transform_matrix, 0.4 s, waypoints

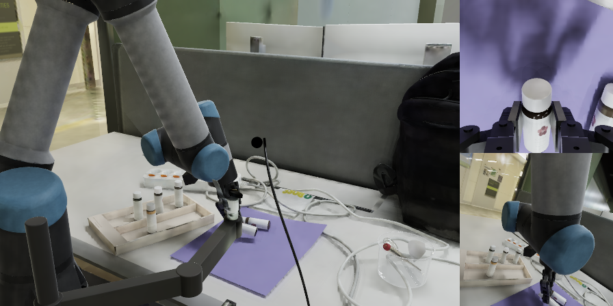R 472 -93 52, 10 -29 -95, 95 32 0, 22. Camera -352 -606 566, 79 51 -33, 54 -84 0
matrix: -0.305 0.947 0.098 0.472 0.903 0.320 -0.286 -0.093 -0.303 0.001 -0.953 0.052; gripper: 0.022

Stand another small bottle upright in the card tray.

matrix: -0.277 0.959 -0.060 0.473 0.921 0.283 0.269 -0.095 0.275 0.019 -0.961 0.094; gripper: 0.000
